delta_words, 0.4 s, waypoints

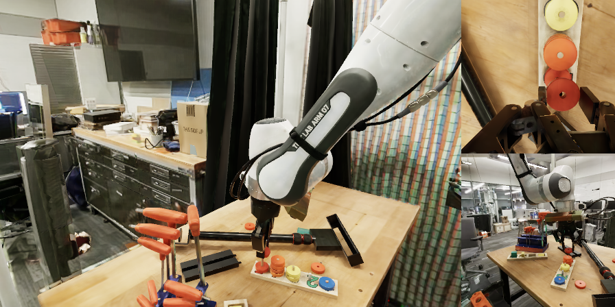R 82 420 589, 1 100 9, -38 9 -92, 36. Camera 497, 0 26 96, 100 1 0

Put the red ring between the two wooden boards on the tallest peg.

R left 2 down 5 away 4 tipaway 0 close 36
